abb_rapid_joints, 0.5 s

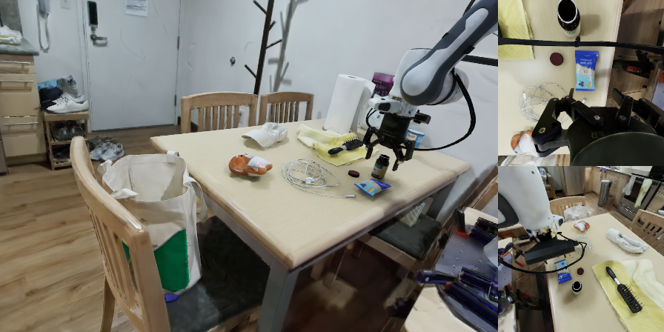R joints -26 2 7 -155 0 157 -100, 384 -128 104, -1 0 -100, -99 12 1, 87. Camera 143 820 433, 57 -70 -42, -72 -68 15
MoveAbsJ [-25.5,2.0,7.3,-155.1,-0.2,157.1,-100.0], vmax, fine, tool0;
g_MoveTo 87.0;

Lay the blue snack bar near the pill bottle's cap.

MoveAbsJ [-24.8,-12.2,7.5,-158.3,3.2,146.5,-102.0], vmax, fine, tool0;
g_MoveTo 87.4;
